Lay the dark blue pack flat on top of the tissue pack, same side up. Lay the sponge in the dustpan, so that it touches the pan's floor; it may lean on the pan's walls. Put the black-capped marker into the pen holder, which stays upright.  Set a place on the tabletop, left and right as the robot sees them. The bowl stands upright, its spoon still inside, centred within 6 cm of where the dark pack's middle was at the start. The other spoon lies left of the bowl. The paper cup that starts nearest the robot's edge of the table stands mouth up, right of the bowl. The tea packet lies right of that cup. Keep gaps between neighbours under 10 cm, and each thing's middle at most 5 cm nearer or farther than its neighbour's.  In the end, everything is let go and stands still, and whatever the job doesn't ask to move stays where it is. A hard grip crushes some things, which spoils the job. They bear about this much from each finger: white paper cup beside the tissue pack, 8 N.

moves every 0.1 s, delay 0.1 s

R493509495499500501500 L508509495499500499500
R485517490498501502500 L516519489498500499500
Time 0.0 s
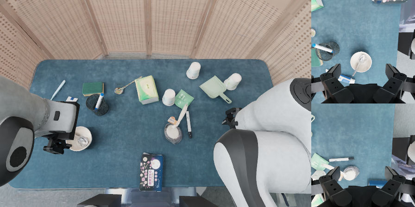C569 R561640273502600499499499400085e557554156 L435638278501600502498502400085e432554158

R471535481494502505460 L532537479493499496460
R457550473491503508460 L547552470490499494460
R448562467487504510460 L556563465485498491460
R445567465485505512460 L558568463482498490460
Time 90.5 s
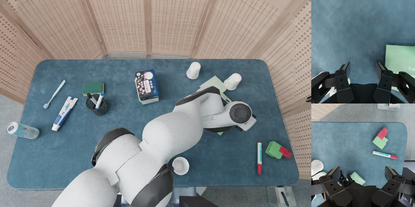C569 R639638294500600500502500400085e571547199 L601710320532589532437545437050e489607250

L483505482500497500500
L482505480500496500500
L479506477500495500500
L476505474500494500500
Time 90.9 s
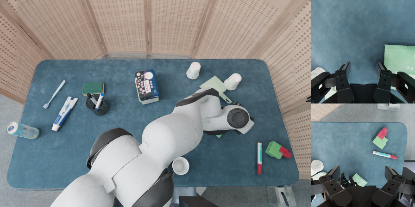C569 R639638294500600500502500400085e571547199 L597709317531589534440546434050e488602248

L472505469499493500500
L469505464499492501500
L467505460499491501500
L467504457499490501500
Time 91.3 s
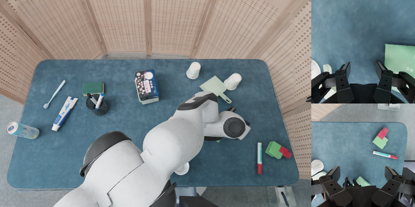C569 R639638294500600500502500400085e571547199 L590710311528589537446546429050e489594244

L467504454499490500500
L468504453499490500500
L469505452499490500500
L470506452499490500500
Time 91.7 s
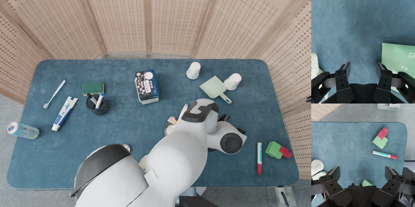C569 R638638294500600500502500400085e571547199 L581709301523589540455546423050e490585235

L472507451499491500500
L474507450498491500500
L476507450498491500500
L477507450498491500500
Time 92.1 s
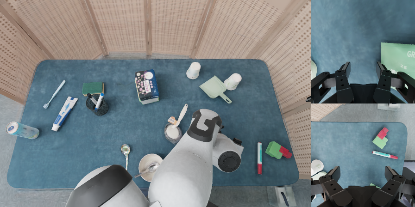C569 R638638294500600500502500400085e571547199 L573709289518589543465546418050e491578225

L480505454499492500500
L482504457500493500500
L488504468500496501500
L492505479
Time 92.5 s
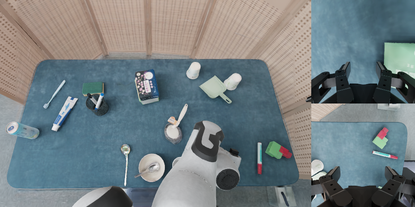C569 R638638294500600500502500400085e571547199 L568709277514589543474546415050e490574217

L496505489
L499505495
L500505497
L501505496
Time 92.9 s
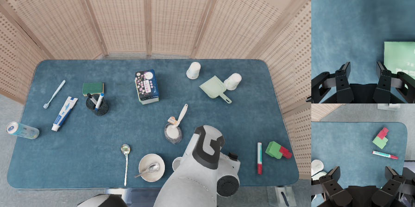C569 R638638294500600500502500400085e571547199 L566709274513589543476545414050e490572215

L501505497
L501505497
L501505497
L501505497
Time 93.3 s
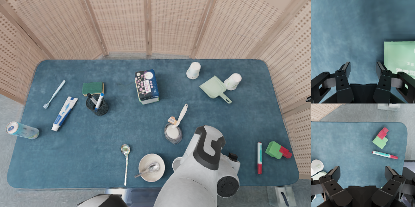C569 R638638294500600500502500400085e571547199 L566709274513589544474546415050e490572215

L502505498
L502504498
L502504499
L502504499
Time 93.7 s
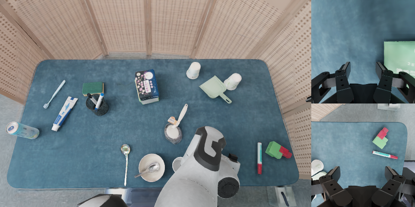C569 R638638294500600500502500400085e571547199 L566710274513589544474546415050e490572215

L502503499
L502502500
L503501501
L503500501
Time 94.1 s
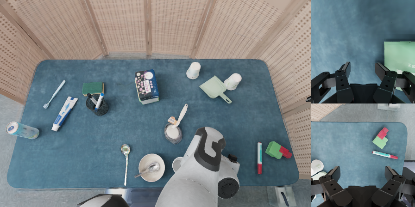C569 R638638294500600500502500400085e571547199 L565711273512589544474545415050e490573215

L503499502
L503499502
L503499502
L503499502
L504488505
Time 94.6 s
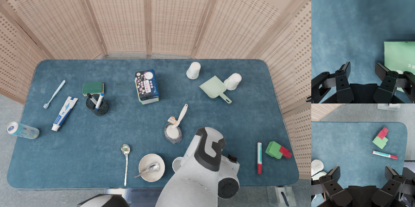C569 R638638294500600500502500400085e571547199 L565711273512589544473545415050e490573215

L505478509
L504463512499498498500
L501450514499496498500
L493431515498492496500
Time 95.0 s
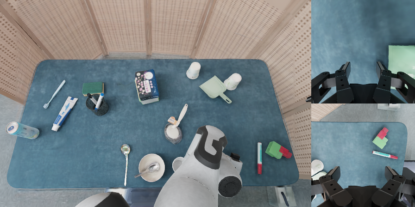C569 R638638294500600500502500400085e571547199 L568707275514589543475546414050e489572216

L485416514497488494500
L470408515494483491500
L455406514492479489500
L436415516490476487500
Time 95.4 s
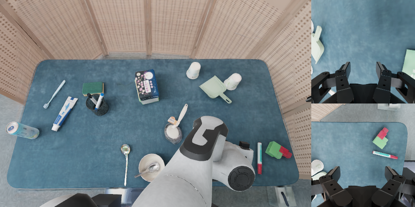C569 R639638294500600500502500400085e571547199 L570687282516589543492545411050e478563216

L422425516489473486500
L411441517487470485535
L405453516486467484535
L401464516485464482532
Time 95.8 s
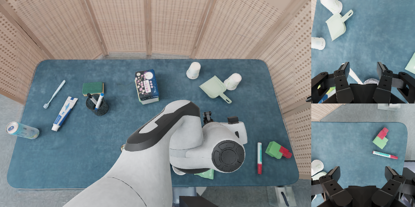C569 R639638294500600500502500400085e571547199 L553666292519590540526535410057e460553213

L401472516484462481524
L402478516483460479515
L404482516482458477507
L406486516482457477500
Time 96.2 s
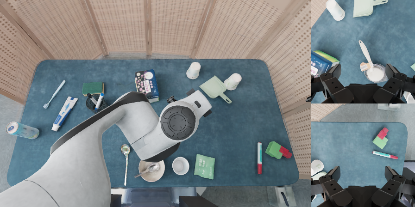C569 R639638294500600500502500400085e571547199 L527658303520592535565514425085e444548208

L408488515481456477500
L410491515480455478500
L413493514478454478500
L415496514477453478500
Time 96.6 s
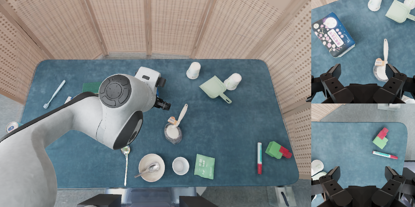C569 R639638294500600500502500400085e571547199 L499654314525592530592487463085e434547205

L417498515476453478500
L420499518476453479500
L422499521476454480500
L424502525475455481500
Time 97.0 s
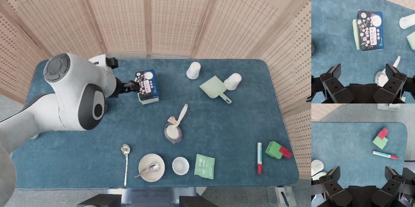C569 R639638294500600500502500400085e571547199 L472654321530592524592466516085e429547205

L424507528475455482500
L424512531474457484500
L425516533474458486500
L426521535475460488500
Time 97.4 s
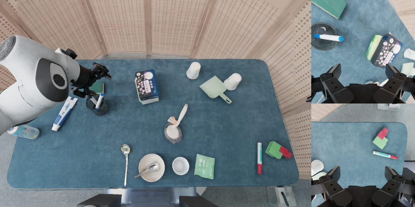C569 R639638294500600500502500400085e571547199 L447655329537591517566461564085e430548212

L426525537476461489500
L428533538477464490500
L429540538478466490500
L437554536479470491500
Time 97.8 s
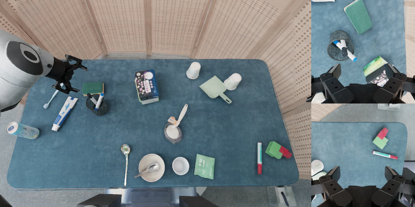C569 R639638294500600500502500400085e571547199 L423661338541591512530474592085e436554229

L444564534481472492500
L461574528483476493500
L475579524486479493500
L490568518490485494500
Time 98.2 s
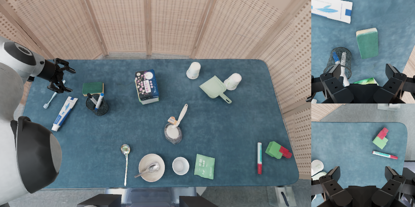C569 R639638294500600500502500400085e571547199 L406680346543590507501492600085e436569250

L498554514493489495500
L501527512497493496500
L501505511500496496500
L500491510502497496500
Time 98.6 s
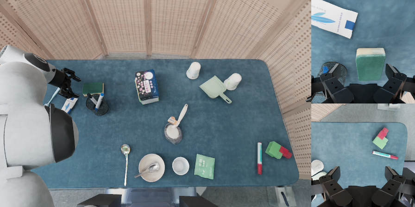C569 R639638294500600500502500400085e571547199 L405700347544590502491502600085e436581261

L499485509503498496500
L499485506503498496500
L500487504503498496500
L501489502502499496500
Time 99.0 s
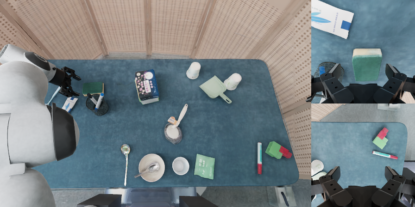C569 R639638294500600500502500400085e571547199 L404700349544590503489502599085e435582262

L501491500502499497500
L501493499
L501495499
L502498498
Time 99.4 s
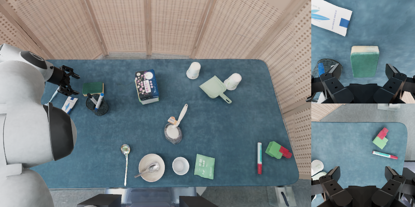C569 R639638294500600500502500400085e571547199 L404697350547588505487501599085e434582262

L501500497
L501502496
L501502496
L501502497
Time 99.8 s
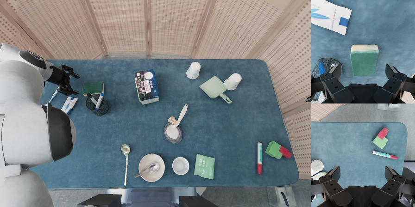C569 R639638294500600500502500400085e571547199 L404697350547588506488500599085e434581262

hold
hold
hold
hold
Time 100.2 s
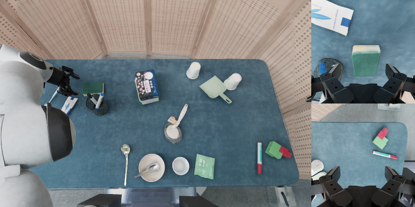C569 R639638294500600500502500400085e571547199 L404697349547588505488500599085e434581261

hold
hold
hold
L498501501
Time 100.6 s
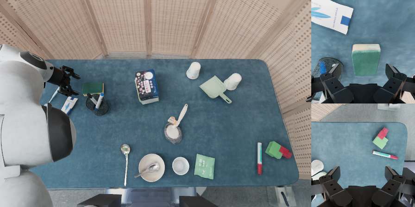C569 R639638294500600500502500400085e571547199 L405697349547588505488500599085e434581261

L498501501
hold
hold
hold
hold
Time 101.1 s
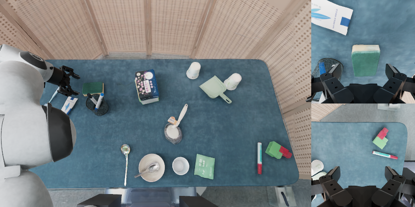C569 R639638294500600500502500400085e571547199 L405697350547588506488500599085e434581261

L503511503499501500500
L506522506
L510531507
L512538508500502501500
L512538508
L510534508
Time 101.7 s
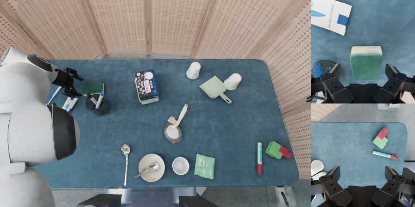C569 R639638294500600500502500400085e571547199 L408703350547588505488500599085e435583263

L506523508
L502514508
L499507509
L498505509
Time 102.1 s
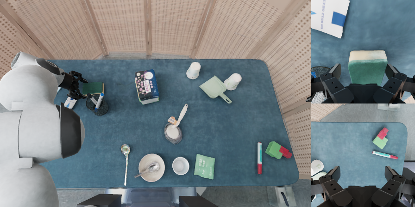C569 R639638294500600500502500400085e571547199 L410709350546589505489501599085e436586265

L498504508
L498505505
L499504503500500499460
L499502501499500499460
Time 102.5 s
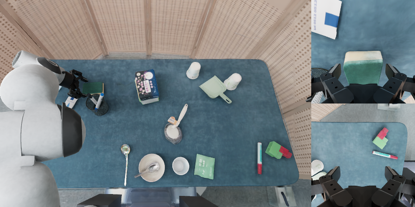C569 R639638294500600500502500400085e571547199 L410710352546589505490500599083e436588265

L500500500499500499460
L501498499500500499460
L502497498499500499460
L503498498499500499460
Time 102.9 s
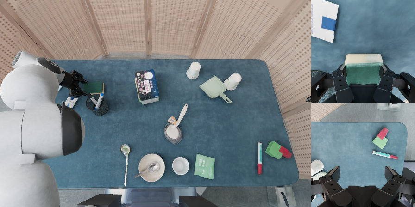C569 R639638294500600500502500400085e571547199 L409711352546589505490500599057e435589266

L503498497499500499460
L502498498499500499460
L501498498
L501498498
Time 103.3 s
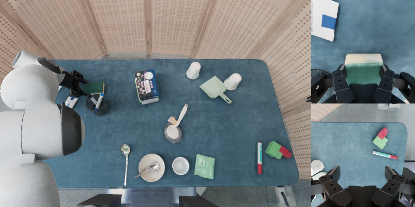C569 R639638294500600500502500400085e571547199 L410711352546588505490500599057e435589266

hold
hold
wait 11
R487501502 L500488498
R474502503500500501500 L500476498
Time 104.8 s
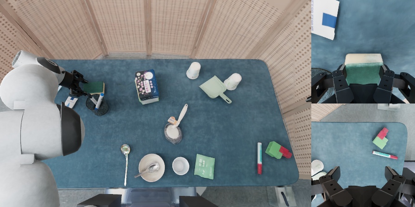C569 R638638294500600500502500400085e570547199 L410710352547588504490500599057e435588266

R450504507500500502500 L504453501
R432506509500500503500 L507435502
R418507510501500504500 L524425507500501501490
R412507510501499505500 L540423512
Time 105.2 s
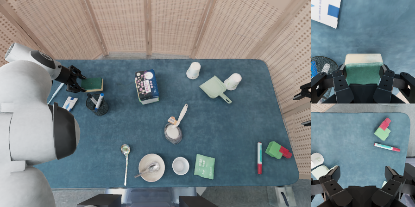C569 R625640297499600499502499400085e569547196 L411698354547588504490501599057e435583262

R411507509501500506500 L563437513500502501490
R411507508501500507500 L578453513
R411508509501501509500 L586471504499503502490
R411508510501501510500 L589482495499503502490
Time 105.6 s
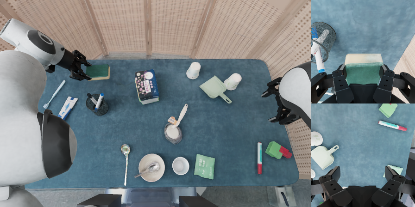C569 R599642300495600499503499400085e567546191 L428677359548588504492500600057e440573255

R411508511501501511500 L586488480
R411508512501501511500 L582489469501501502490
R411508512501501511500 L574488453
R411508512500501511500 L568486441502501501490
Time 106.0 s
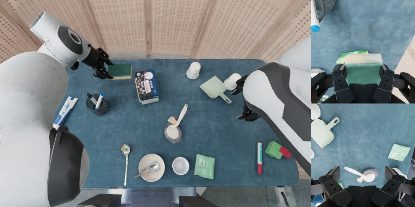C569 R572644303487599499503500400085e565546190 L455672355548588500495502600057e448567247

R411509513500501511500 L556486427
R412509514500501510500 L547486417502501501490
R412511516499501510500 L535492410
R412513517499501509500 L528497406
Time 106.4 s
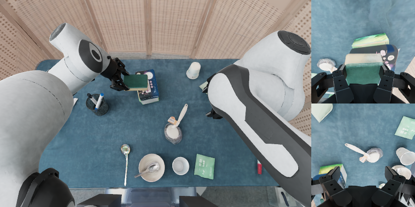C569 R545645306478598500503501400085e563546192 L474668337546589499498502600057e448557232

R412515519498501509500 L519510423
R411515521498501508500 L513520441
R415520522498501507500 L506519465
R419524523498501506500 L502514484
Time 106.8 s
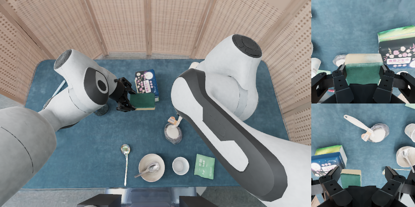C569 R520648308471596501503502400085e559546197 L481670316547588499498502600057e441550218

R436530521498501505500 L501508496
R453535519498501504500 L501504502503499500490
R472527516498501503500 L502503503503499499490
R485517514498501503500 L502502502
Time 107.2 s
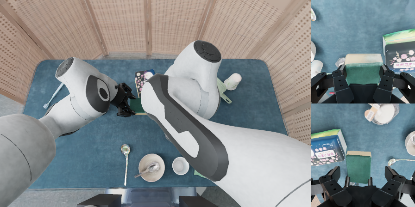C569 R502656310468595501503502400085e554547205 L481672313546589499498502600057e440549217

R491507513498501503500 L501502501
R492501512499501503500
R492500511
R493501510
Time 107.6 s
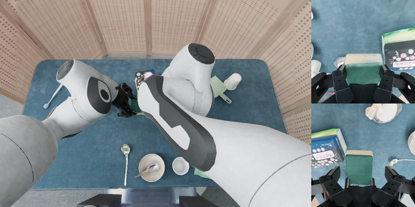C569 R501658311468595500502501400085e552548209 L481672313547588501497500600057e440549217

R494503508
R496504506
R498504503
R499502500
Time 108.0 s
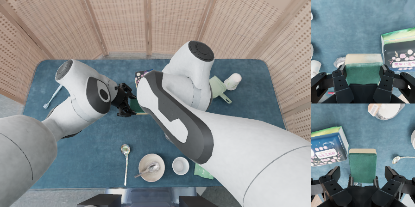C569 R499659314466594500501501400085e551548210 L481672313547588501497500600057e440549217

hold
R500498497
R500497497
R500497497
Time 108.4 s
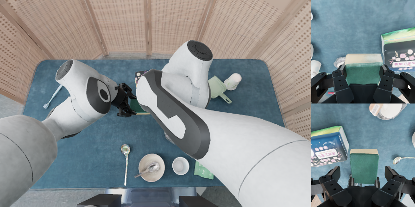C569 R499660314466594500502501400085e551549212 L481672313547588501497500600057e440549217

R501498497
R501498497
R501498497
R501498498
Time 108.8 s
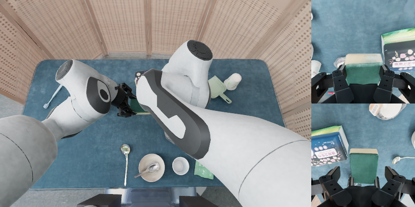C569 R499660314466594499502500400085e551549212 L481672313547588501497500600057e440549217

R501498498
R497510498
R492522498
R489534498
R487543499
